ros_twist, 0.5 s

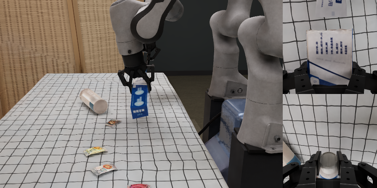R 382 -186 162, 18 35 -92, -98 -2 -20, 24. L 388 60 114, -21 -17 -96, -98 7 20, 50. Camera 374 1181 438, 1 -96 -29, -100 -1 0

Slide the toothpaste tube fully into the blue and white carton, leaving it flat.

right_twist: {linear: {x: 0.001, y: 0.031, z: -0.010}, angular: {x: 0.02, y: -0.01, z: -0.02}}
right_gripper: {position: 0.000}
left_twist: {linear: {x: 0.000, y: -0.001, z: 0.000}, angular: {x: 0.00, y: 0.00, z: 0.00}}
left_gripper: {position: 0.010}
